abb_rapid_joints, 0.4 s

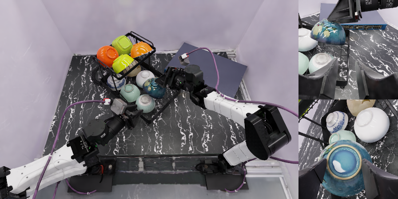R joints 30 88 53 17 -12 36, 373 -23 199, 70 64 -30, 39 -70 -60, 59. L joints -59 32 23 10 -18 -6, 190 85 248, 76 -65 1, -64 -76 11, 30. Camera -126 25 850, 51 2 -86, 0 -100 -2
T_ROB_R: MoveAbsJ [29.9,88.4,53.1,17.4,-12.0,35.8], vmax, fine, tool0;
T_ROB_R: g_MoveTo 59.2;
T_ROB_L: MoveAbsJ [-58.9,32.4,22.6,10.1,-18.0,-6.4], vmax, fine, tool0;
T_ROB_L: g_MoveTo 30.1;

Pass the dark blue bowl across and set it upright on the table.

T_ROB_R: MoveAbsJ [31.1,77.0,44.4,22.3,-17.0,59.7], vmax, fine, tool0;
T_ROB_R: g_MoveTo 43.2;
T_ROB_L: MoveAbsJ [-64.4,33.5,19.0,20.9,-17.5,-2.6], vmax, fine, tool0;
